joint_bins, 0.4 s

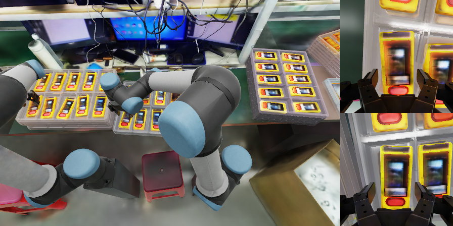R joints -134 -68 107 -130 -90 57, 291 194 69, 0 0 -100, -19 -98 0, 63. L joints -148 -82 115 -123 -90 27, 339 680 127, 0 0 -100, 9 -100 0, 62. Camera -171 -40 925, 48 -1 -88, -3 -100 0

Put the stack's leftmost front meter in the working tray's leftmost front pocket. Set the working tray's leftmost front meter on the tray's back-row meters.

128 129 128 127 128 128 188 128 129 129 127 128 128 186
